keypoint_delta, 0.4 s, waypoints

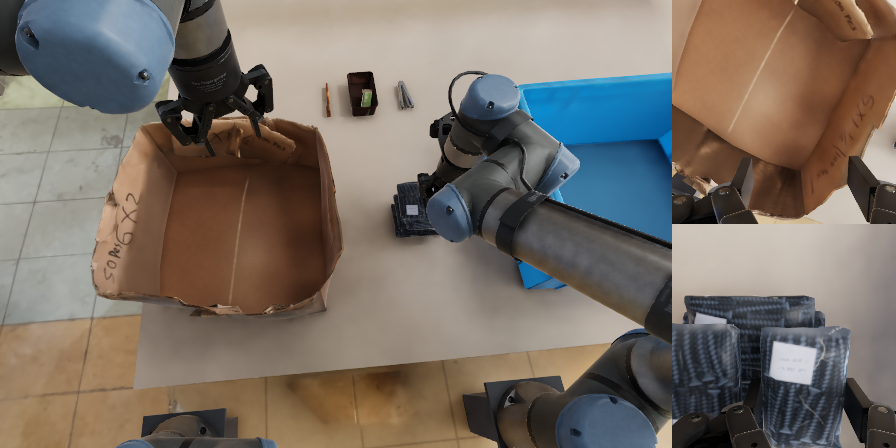R 250 719 368, 4 100 -4, 100 -4 8, 57. L -141 435 317, 0 100 0, 88 0 48, 65. Camera 835, 2 92 39, 100 -2 0

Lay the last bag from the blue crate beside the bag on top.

R500489500505499500496500499 L500500500496500498504500502
